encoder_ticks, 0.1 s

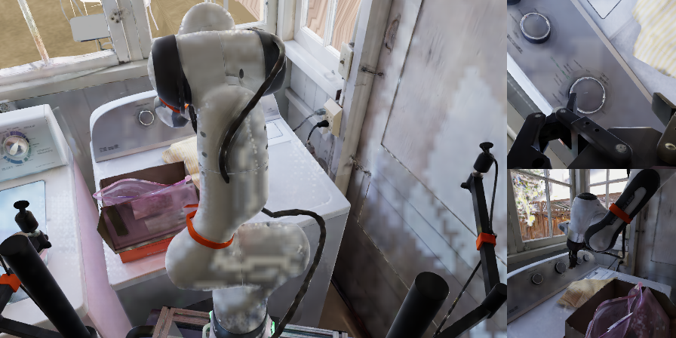R joints 18 16 7 -120 -39 164 -22, 631 299 180, 52 9 -85, -84 22 -50, 88. Camera -377 -92 892, 72 13 -68, 17 -99 0
2252,2226,2123,686,1609,3919,1799,88

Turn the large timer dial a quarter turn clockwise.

2338,2278,2029,742,1473,3958,2030,88
